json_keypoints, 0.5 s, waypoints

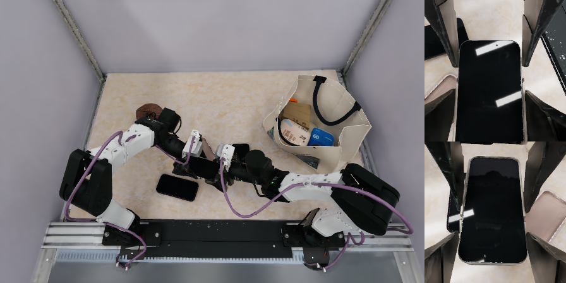R 190 30 128, 31 92 -24, 95 -31 1, 75. L 205 72 130, -30 -82 -48, -94 33 2, 75. Camera -163 -5 955, 49 4 -87, 1 -100 -4
{"right": {"points": [153.0, -80.1, 156.9, 144.7, 45.1, 127.0, 234.7, 15.4, 128.0]}, "left": {"points": [240.8, 170.5, 187.7, 160.0, 87.3, 130.8, 250.1, 56.1, 128.6]}}

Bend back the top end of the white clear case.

{"right": {"points": [153.4, -81.3, 156.3, 145.6, 44.1, 127.4, 234.8, 13.8, 125.5]}, "left": {"points": [240.8, 170.5, 187.7, 167.4, 84.8, 130.6, 242.7, 58.6, 128.7]}}
